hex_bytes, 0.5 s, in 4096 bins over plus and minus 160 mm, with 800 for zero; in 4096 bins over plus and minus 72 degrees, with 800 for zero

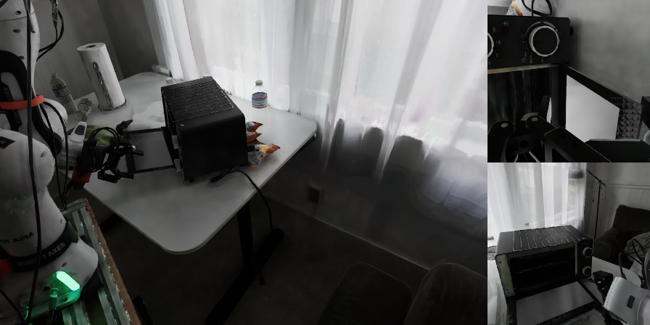R -379 569 725, 77 57 30, -52 82 -22, 87. Camera 646, -4 62 78, 100 7 0

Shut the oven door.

80053A6D98107FE7FF002
